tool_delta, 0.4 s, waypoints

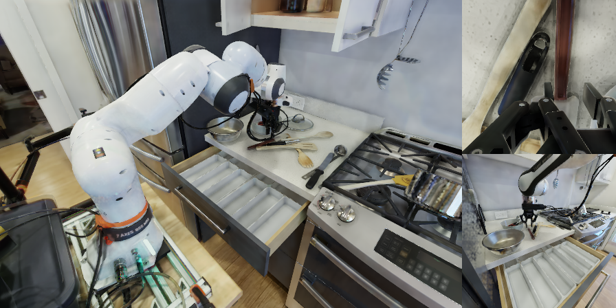R 186 590 1003, 0 100 0, -50 0 87, 37. Camera 637, -1 58 82, 100 2 0

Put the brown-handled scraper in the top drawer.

R499502519500501500501
